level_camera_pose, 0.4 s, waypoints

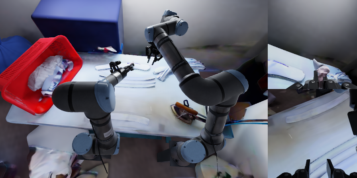R 131 781 621, -28 84 -46, -85 0 53, 31. L 3 845 643, 55 32 77, 73 -63 -25, 10. Camera 1072, 2 88 47, 100 -2 0
R533695405472584454415500553031 L501711411555532577573437475010

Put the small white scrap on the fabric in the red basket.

R533695405472584454415500552031 L459716433520533592586449499000
